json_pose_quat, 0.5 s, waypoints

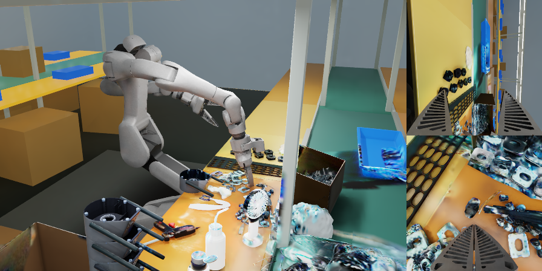R 628 -136 14, 22 13 -97, 49 -87 -1, 0. L 362 263 192, 93 1 -38, 38 -1 93, 119. Camera 955 -1670 813, -32 88 -34, 94 34 0
{"right": {"position": [0.628, -0.136, 0.014], "rotation": [0.036, -0.959, -0.253, -0.124], "gripper": 0.000}, "left": {"position": [0.362, 0.263, 0.192], "rotation": [0.390, 0.588, 0.586, 0.399], "gripper": 0.119}}

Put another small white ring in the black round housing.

{"right": {"position": [0.624, -0.138, 0.055], "rotation": [0.034, -0.959, -0.253, -0.125]}}
